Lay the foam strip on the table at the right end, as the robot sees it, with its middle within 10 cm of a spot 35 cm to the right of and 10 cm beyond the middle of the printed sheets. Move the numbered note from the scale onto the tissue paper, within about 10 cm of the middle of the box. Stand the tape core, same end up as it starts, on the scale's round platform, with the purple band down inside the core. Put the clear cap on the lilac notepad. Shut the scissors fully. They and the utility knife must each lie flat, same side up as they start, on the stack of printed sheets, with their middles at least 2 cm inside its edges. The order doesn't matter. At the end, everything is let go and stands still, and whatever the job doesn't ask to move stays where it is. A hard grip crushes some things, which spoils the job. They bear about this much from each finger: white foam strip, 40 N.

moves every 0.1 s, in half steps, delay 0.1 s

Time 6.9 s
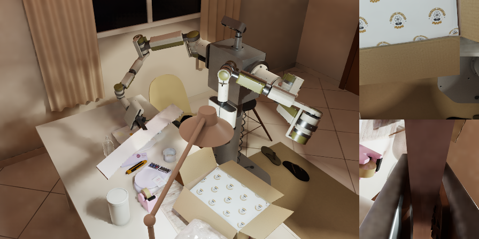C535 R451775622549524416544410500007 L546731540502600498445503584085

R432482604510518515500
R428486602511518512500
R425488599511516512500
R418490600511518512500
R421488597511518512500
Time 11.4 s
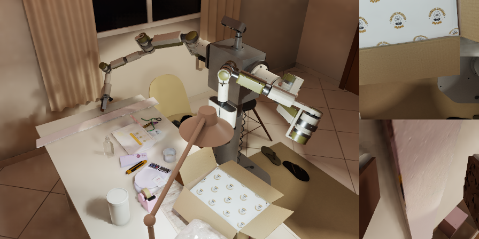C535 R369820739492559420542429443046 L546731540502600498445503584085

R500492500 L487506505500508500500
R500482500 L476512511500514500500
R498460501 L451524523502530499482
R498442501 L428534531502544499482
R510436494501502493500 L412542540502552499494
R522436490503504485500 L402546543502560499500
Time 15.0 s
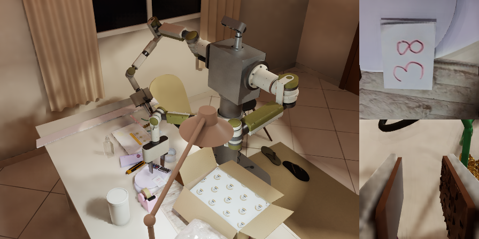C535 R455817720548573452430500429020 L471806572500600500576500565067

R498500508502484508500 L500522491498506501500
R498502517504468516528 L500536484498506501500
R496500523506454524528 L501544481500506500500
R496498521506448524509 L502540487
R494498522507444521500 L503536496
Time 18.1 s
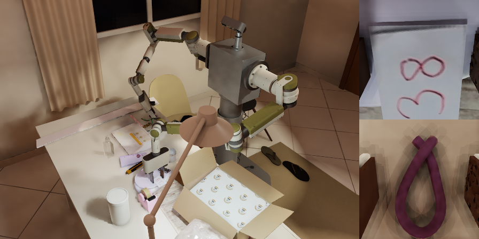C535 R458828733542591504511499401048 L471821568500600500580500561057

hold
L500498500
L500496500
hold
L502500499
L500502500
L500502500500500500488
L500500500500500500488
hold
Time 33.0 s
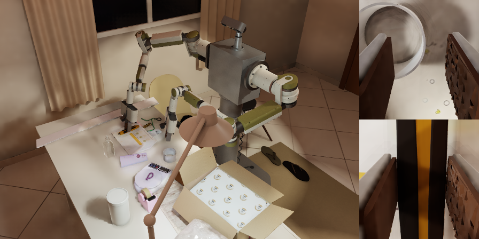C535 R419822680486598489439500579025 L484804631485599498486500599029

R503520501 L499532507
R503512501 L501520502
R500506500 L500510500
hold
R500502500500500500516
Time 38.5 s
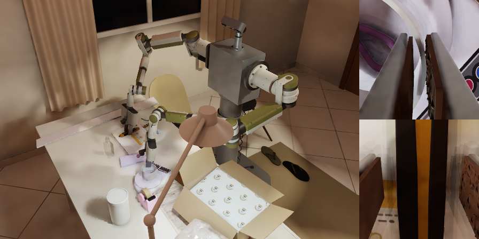C535 R419826680486598489439500579042 L459810582486599498484499599006

L501516502
L501514502
L500508500
hold
L500502500500500500516
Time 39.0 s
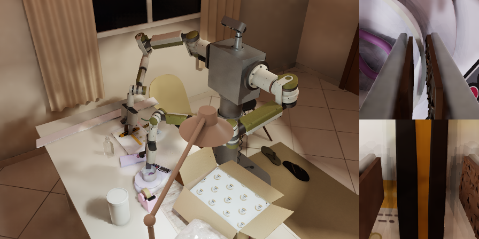C535 R419826680486598489439500579042 L459813582486599498484500599006

L500500500500500500516
L500500500500500500505
hold
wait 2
R500490500 L502494499
R500478500 L500486500
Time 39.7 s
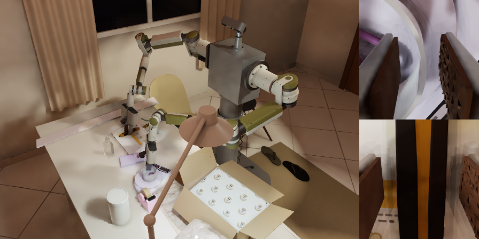C535 R419826680487599490439500579042 L459813582486599498484499599022

R500456500 L499472498
R500438500 L499462498
R514434488 L501448497
R531438478 L503440494
R561458462501500497485 L512432480501500497500
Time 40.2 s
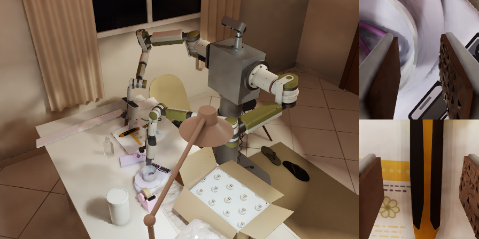C535 R423811679487599490439500579042 L460802582486599499486499599022

R584476449501500497485 L520426470
R599486440501498497495 L529418457500500496540
R605492437503498496500 L537416447499500494540
R608492435502498495500 L538414445500498496540
R610492434502498495500 L540410441502498495522
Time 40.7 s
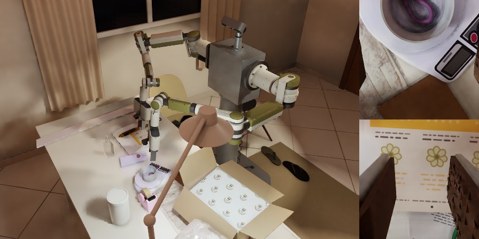C535 R448807664490599492440501580028 L468781571492600499485500599079

R608494435503498496500 L540412441502500495505
R609494437503498496500 L540412441500500496500
R611492436503498496500 L540412441500498496500
R611492436503498496500 L541412443502498495500
R613494435503498496500 L535422448500500496500
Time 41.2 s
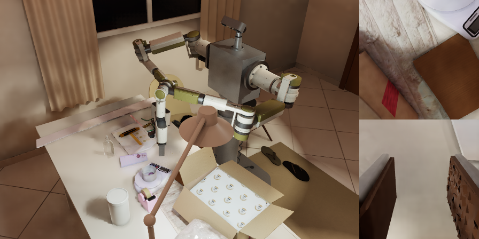C535 R478805647493600494440500580028 L480757556498600500485500599084

R611494436503498496500 L530434458500500496500
R611492436502498495500 L521454472
R613492435502498495500 L511472483
R611492436503498496500 L504488491
R612492438503498496500
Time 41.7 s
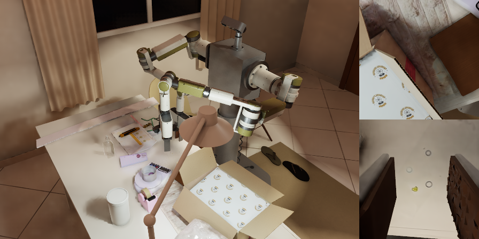C535 R507803630497600497440501580028 L485747549500600500485500599084

R600500445
R587508454503498496500
R560526469
R535542481
R518548495
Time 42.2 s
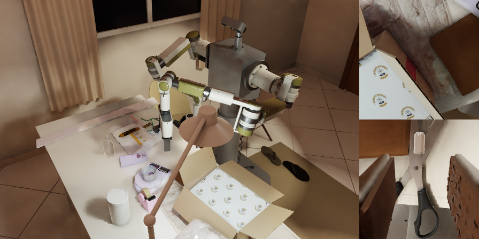C535 R525808619499600499439501580028 L485747549500600500485500599084

R507548501
R503536501
R503522501
R503510501
hold
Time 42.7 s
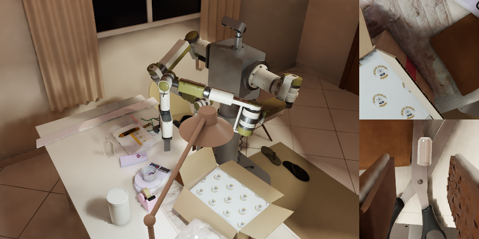C535 R526816619500600499439501579028 L485747549500600500485500599084

hold
hold
R498510501
R497520502502502499500
R497530502502504499500
R496538500
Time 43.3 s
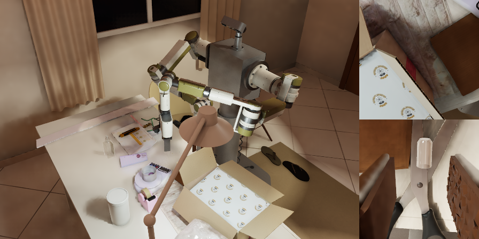C535 R526819619500600499440501580028 L485747549500600500485500599084

R498534501
R501526502
R501520502
R501518502
R501514502500502500480
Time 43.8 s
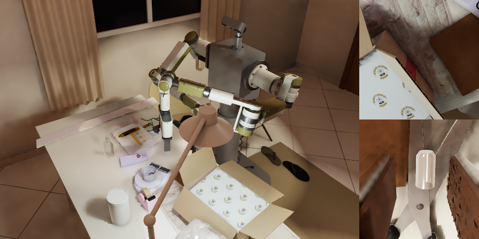C535 R526826619500600499440501580028 L485747549500600500485500599084

R500510500500502500480
R500504500
hold
hold
hold
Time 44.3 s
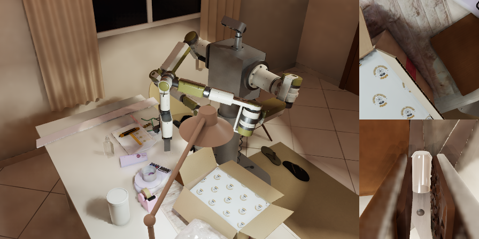C535 R526827619500600499441501580009 L485747549500600500485500599084

R500490500500500500495
R500480500500500500495
R497460499500500500495
R499442498500500500506
R485436497
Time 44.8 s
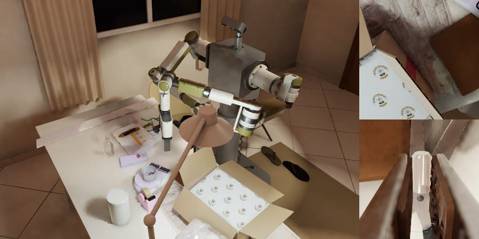C535 R526820620501600500441501581009 L485747549500600500485500599084

R473434497500498500500
R442452498499494503500
R417468498499490503500
R397484500500490500500
R381496500500490500500
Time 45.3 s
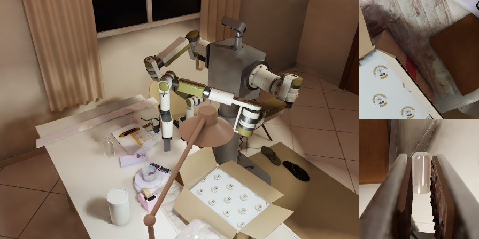C535 R510809620501600500435501576009 L485747549500600500485500599084

R377500502501490502500
R377500502499490503500
R380500502498490501500
R380498502500490500500
R380498502500488500500
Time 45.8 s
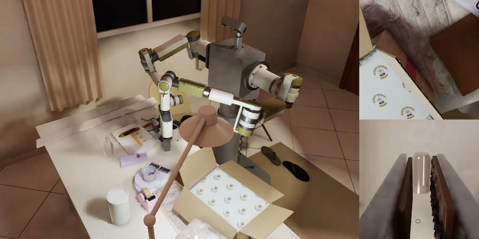C535 R478810620501600500426501568009 L485747549500600500485500599084

R379500501500488500500
R380500502500490500500
R380500502500490500500
R395506501500492500500
R409514500501494502500
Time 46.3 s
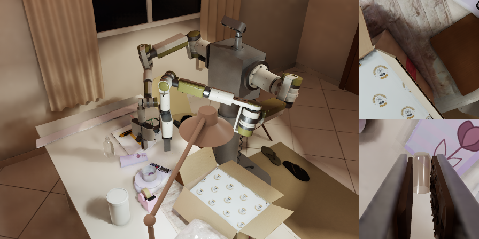C535 R445810620501600500419501559009 L485747549500600500485500599084

R441530501500494500500
R466544501
R485552502
R500554500
R504544500
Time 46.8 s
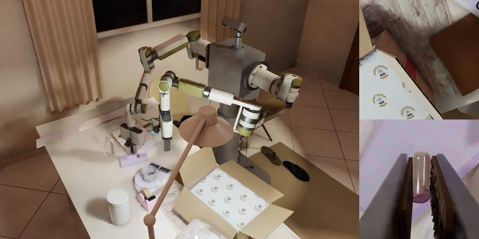C535 R435821620500600499418501557009 L485747549500600500485500599084

R503534501
R503522501
R503512501
R500506500
hold
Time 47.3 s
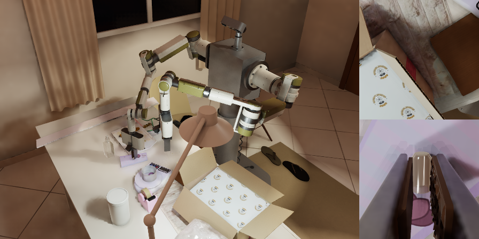C535 R436826620500600499418501557009 L485747549500600500485500599084

R500500500500498500517
R500500500500498500517
hold
hold
hold
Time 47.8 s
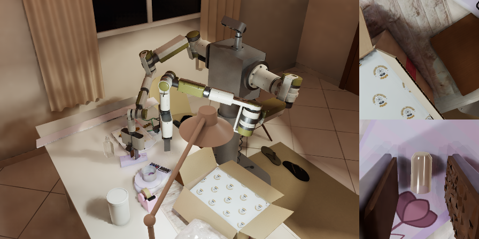C535 R436826620500600499417501556025 L485747549500600500485500599084

hold
R500490500
R500480500
R499456498
R499436498
R518436499501504502500
R537440500501506502500
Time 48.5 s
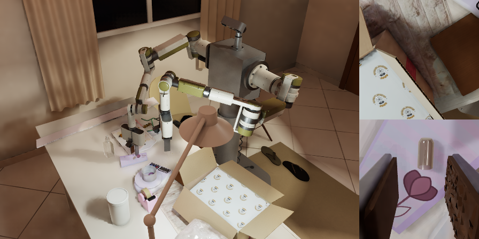C535 R438815620500600500418500557025 L485747549500600500485500599084

R567456502500510500540
R591472504498514501540
R607486507498516501529
R618492507500516500511
R622492506500516500500
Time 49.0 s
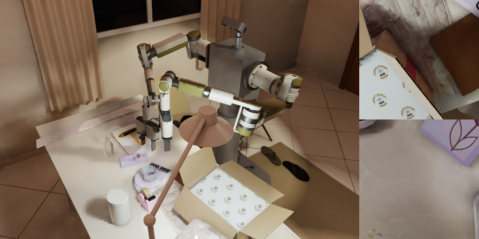C535 R463807621500600500427500569076 L485747549500600500485500599084

R621492504500516500500
R622494506500516500500
R622492506500516500500
R624492505499516498500
R625492504499516498500
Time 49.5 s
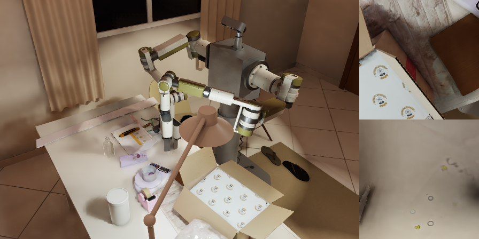C535 R496805623500600500442500581076 L485747549500600500485500599084

R625492506500516500500
R624492505500516500500
R618498503500514500500
R612502504500512500500
R583516505499510498500
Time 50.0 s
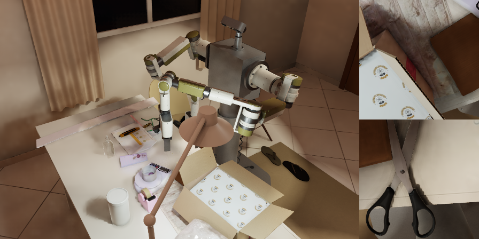C535 R527804624499600500456499590076 L485747549500600500485500599084

R557532503499506498500
R529542502
R513546502
R505534502
R504522503
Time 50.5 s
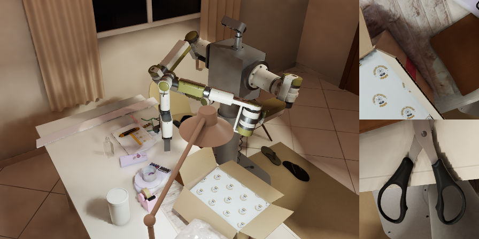C535 R536814625500600499458501591076 L485747549500600500485500599084

R501510502
hold
hold
hold
R506512503
R510522506500502500500
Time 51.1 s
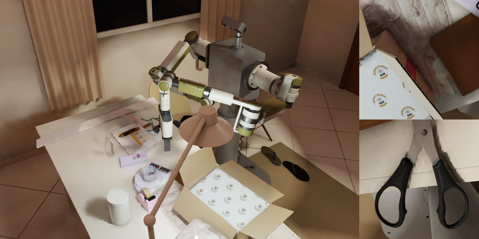C535 R536815625500600499458501591076 L485747549500600500485500599084

R515534510
R516544512502502499500
R512542509
R507538505
R505528504
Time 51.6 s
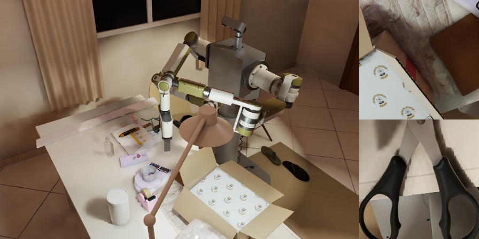C535 R538825626500600500459500591076 L485747549500600500485500599084

R502522503
R500516500500502500460
R500512500500502500460
R501504502500500500460
R497506502500500500460
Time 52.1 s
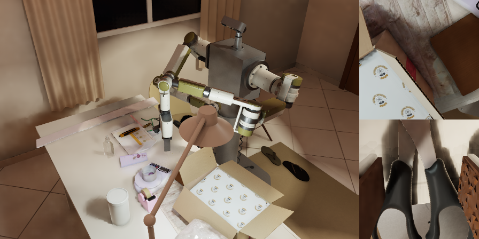C535 R539828626500600499459501591023 L485747549500600500485500599084

R497502502500500500477
hold
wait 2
R498498501
R498494501
R500492500
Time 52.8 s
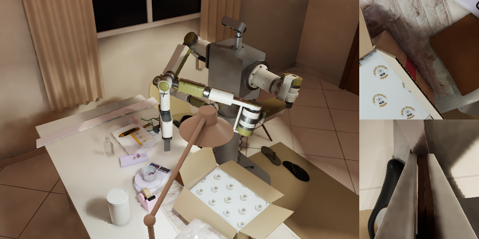C535 R539828627500600499459501591000 L485747549500600500485500599084

R500492500
R501494497500500500540
R500496496500500500540
R503498496500500500540
R503500496500500500524
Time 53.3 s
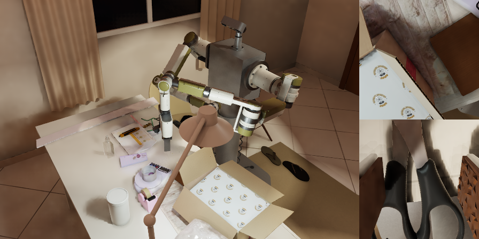C535 R539827627500600500459500591054 L485747549500600500485500599084

R501500497500500500510
R501498497
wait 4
R500502500
R500504500500498500500
R501504497
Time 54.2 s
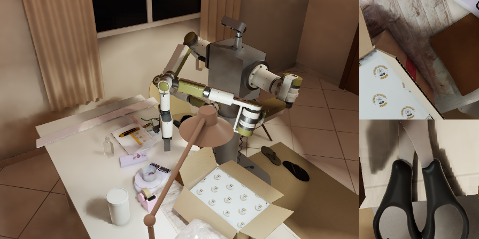C535 R539827626500600500459500591063 L485747549500600500485500599084

R502504499500496500500
R502504499
R502504499500496500500
R500504500
R500506500500498500500
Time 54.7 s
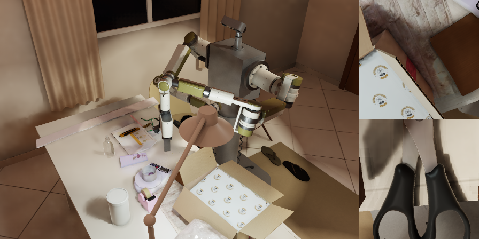C535 R539828625500600500456500590063 L485747549500600500485500599084

R502506499500496500500
R502504499
R500504500
hold
R500502500
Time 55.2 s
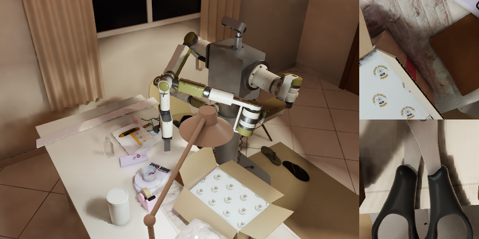C535 R539829625500600500455500589063 L485747549500600500485500599084

R500504500
hold
R500504500
hold
R500502500
R500504500
